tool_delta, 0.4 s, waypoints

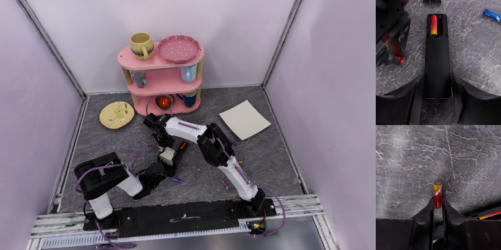R -119 909 485, -13 97 21, 86 0 51, 9. L -79 900 415, 46 32 82, 87 0 -49, 38. Camera 925, -1 82 57, 100 1 0

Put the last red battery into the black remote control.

R513502444500499503491 L497501501499497501462
